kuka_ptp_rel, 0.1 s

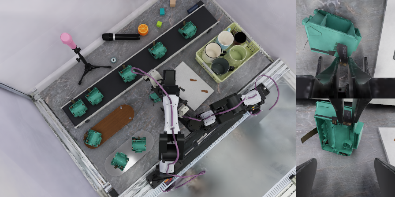R joints 76 137 53 86 70 -4, 262 70 40, 100 9 -1, 9 -100 3, 83. L joints -40 108 83 -51 -14 -44, 307 72 91, 34 4 -94, 10 -100 0, 9. Camera 138 300 1402, 15 -12 -98, -62 -78 0

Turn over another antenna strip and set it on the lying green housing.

R: GRIP(83.3)
L: PTP_REL {A1 0.00, A2 -0.02, A3 0.10, A4 -0.08, A5 -0.01, A6 0.00}
L: GRIP(5.7)
